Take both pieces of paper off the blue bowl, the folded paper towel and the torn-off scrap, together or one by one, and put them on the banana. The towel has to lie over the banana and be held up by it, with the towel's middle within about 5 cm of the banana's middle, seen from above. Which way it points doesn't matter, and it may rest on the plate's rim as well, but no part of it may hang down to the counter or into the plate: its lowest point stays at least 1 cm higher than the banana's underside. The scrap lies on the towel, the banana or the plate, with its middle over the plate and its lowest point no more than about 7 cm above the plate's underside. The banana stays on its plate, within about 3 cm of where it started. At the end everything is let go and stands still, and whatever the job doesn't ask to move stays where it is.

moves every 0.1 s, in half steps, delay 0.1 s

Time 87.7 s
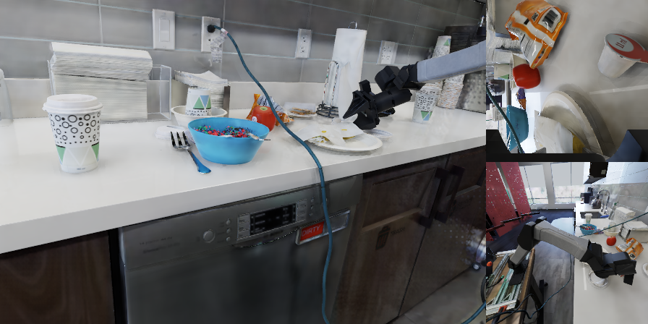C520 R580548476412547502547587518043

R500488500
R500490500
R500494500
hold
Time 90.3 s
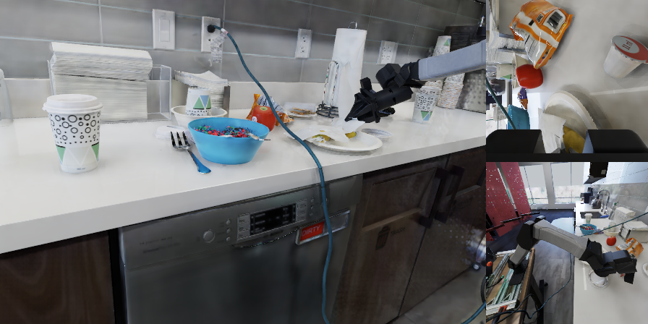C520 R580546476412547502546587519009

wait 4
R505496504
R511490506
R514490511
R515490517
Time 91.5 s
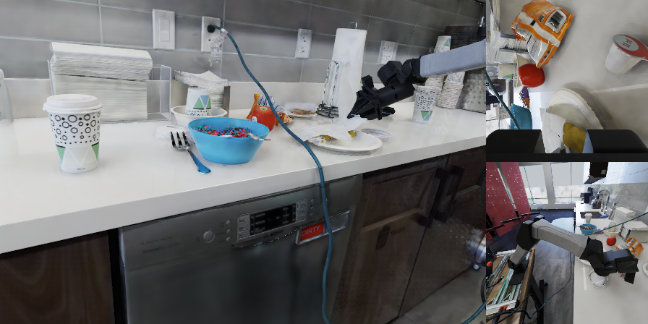C520 R582543476412547502547587517009

R515514517
R510518513
R509520512
R509522512
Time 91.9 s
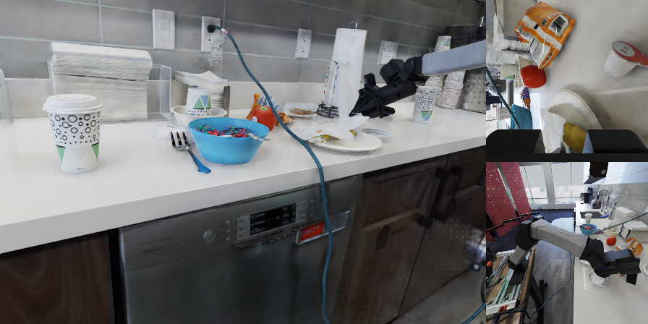C520 R583542477412547503547586519009

R509522512
R507524511
R505526506
R500520503
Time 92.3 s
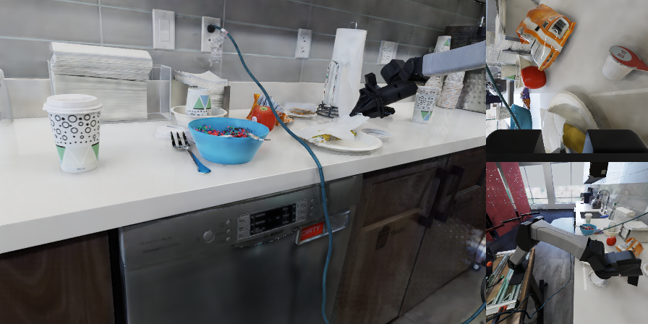C520 R584543478411546503546587520009

R500508500
hold
R498496499
R498496499
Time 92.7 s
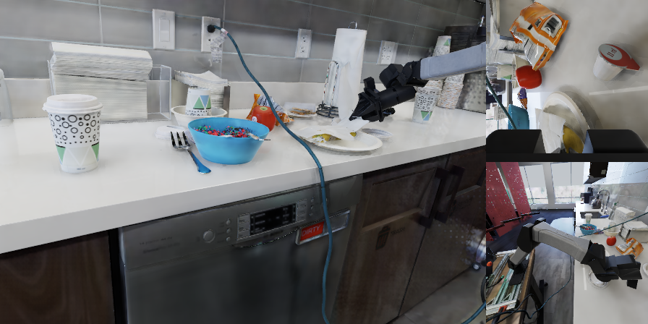C520 R584545478412547502546587519009

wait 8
R498496499500500500514
R498494499500500500507
R498492499500500500513
R496488499
R496486499500500500516
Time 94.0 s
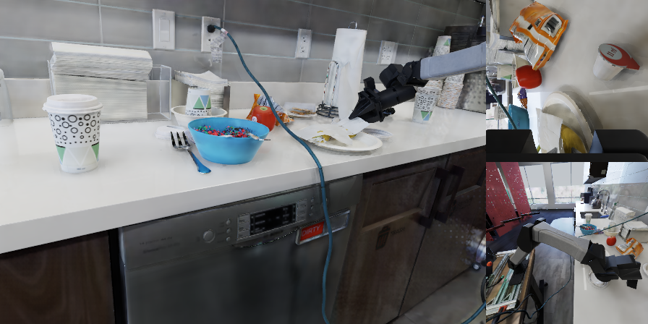C520 R584545478412547502546587519019

R496486499500500500511
R496490499500500500516
R496494499500500500508
R496494499500500500506
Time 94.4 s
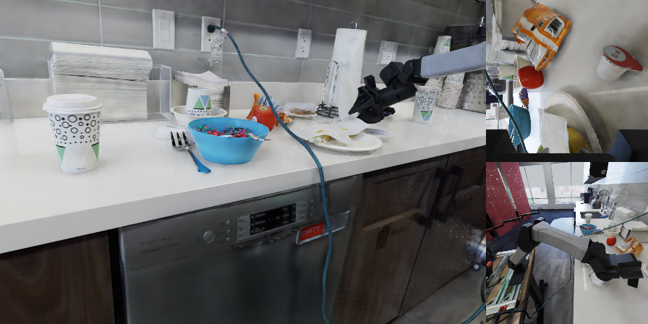C520 R584544478412547502546587519039

R497496498
R497496498
R497496498
R515494504
R531492512
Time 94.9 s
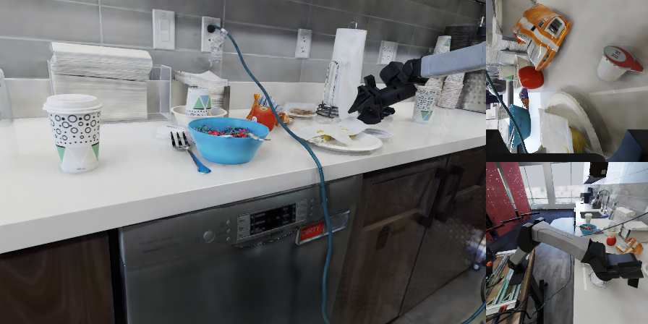C520 R584544478412547502546587519043

R546492518
R556498526
R564504519506500495500
R563506511509498489500
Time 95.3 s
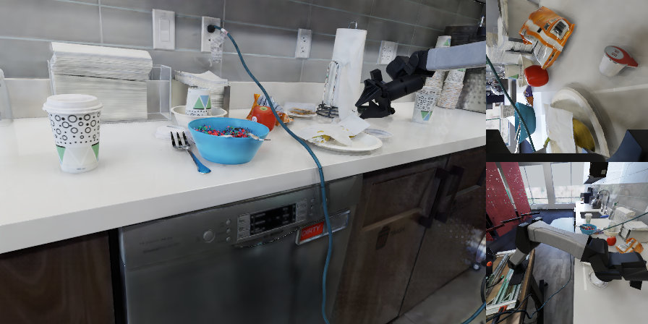C520 R590538479412547502547587517043

R553492490517494478505
R549482480527492468505
R537482468533490460508
R531470461540490458500
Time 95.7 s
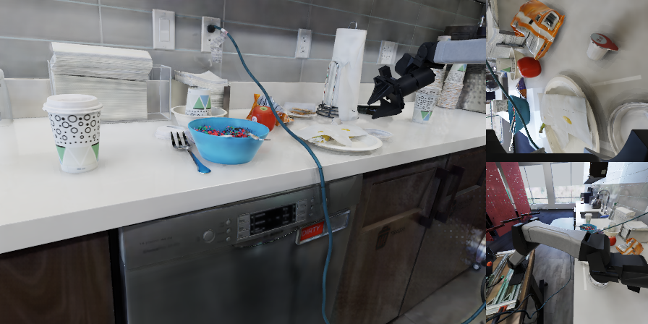C520 R598537475417556499555582518047

R514464450544490456505
R502476433538490454500
R497498429532492452500
R498516435528494451500
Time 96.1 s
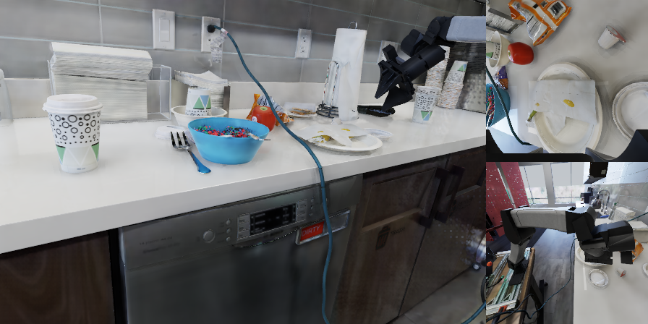C520 R597529466429570507567565536050

R502524438526498450506
R504520440528498448506
R514514463522500462500
R515508468521502466500
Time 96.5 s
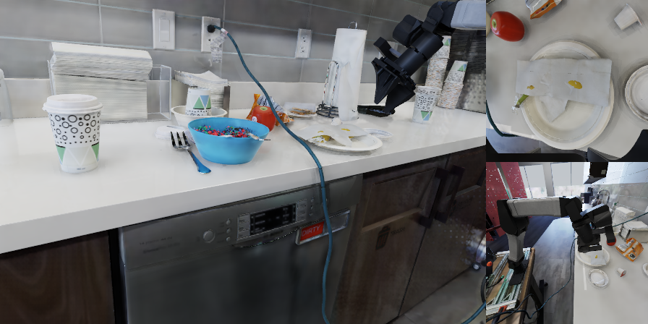C520 R593530454445583513576544548055

R516510469517504468500
R515510468517504468500
R511508473511504476500
R514508475510504477500
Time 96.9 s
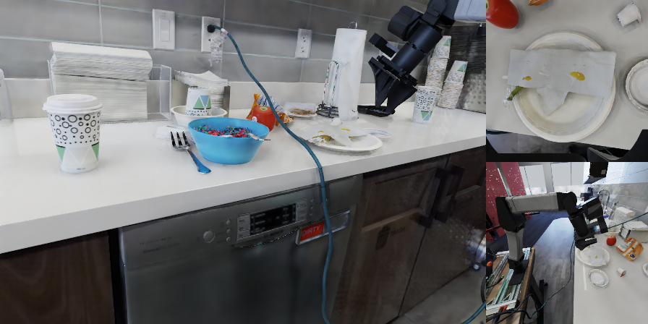C520 R592530448456588519580529552055

R517508478509504479500
R516508477509504479500
R513506477508504483500
R515504481508504483500
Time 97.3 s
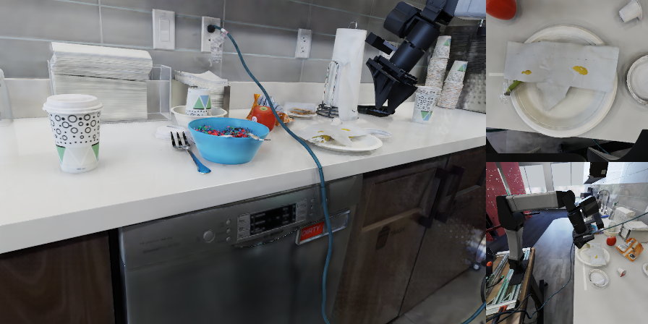C520 R591530445463590523582520554055

R516506479508504483500
R514506478507502485500
R513504483507502488500
R516504489505502491500
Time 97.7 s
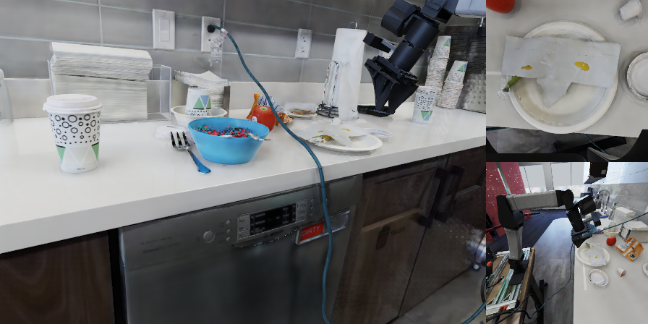C520 R591530442468591526583514555055

R518506493502504491500
R518506493501504493500
R516506492502502494500
R512506494
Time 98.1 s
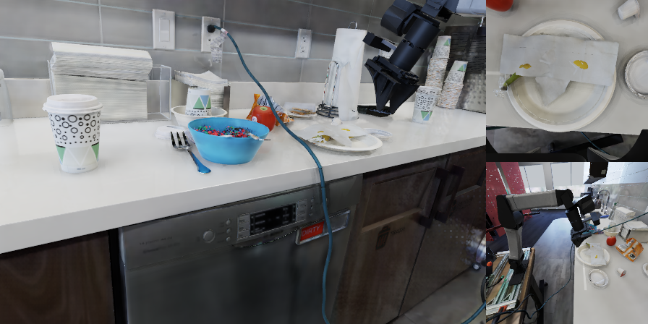C520 R591530442470591527583512554055

R509502495
R504500498
hold
hold
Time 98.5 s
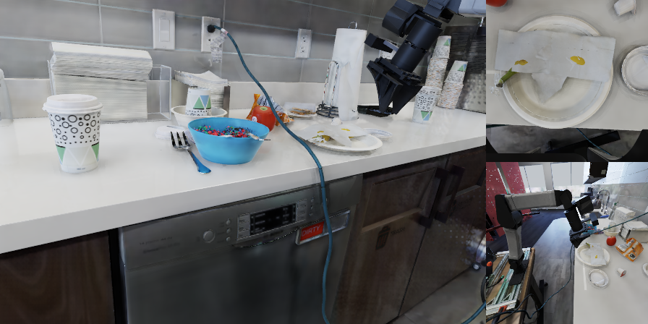C520 R593531441472592527584510554055

hold
hold
hold
hold
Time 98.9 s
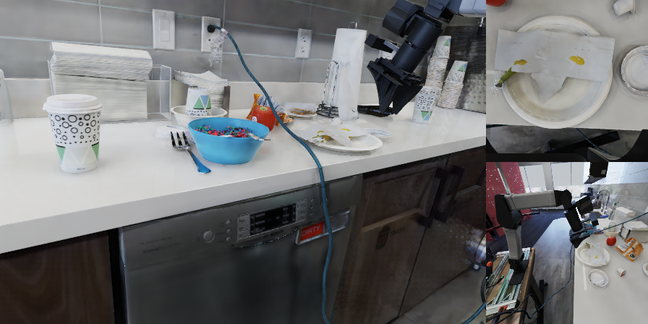C520 R593531441472592528584509554055

hold
hold
hold
hold
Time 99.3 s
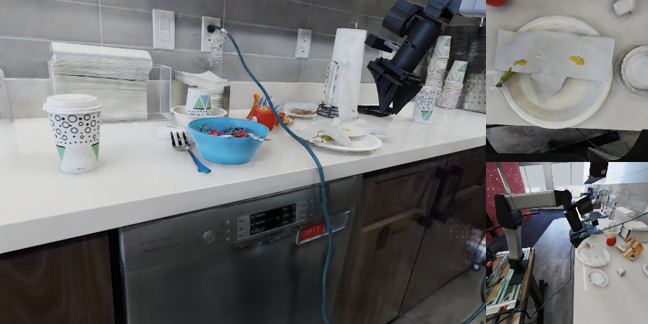C520 R593531441472592528584509554055

hold
hold
hold
hold
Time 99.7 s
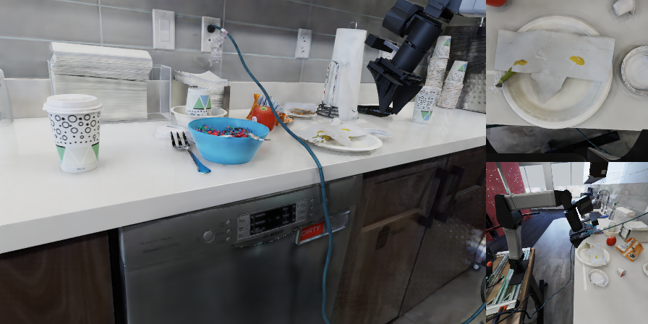C520 R593531441472592528584509554055

done
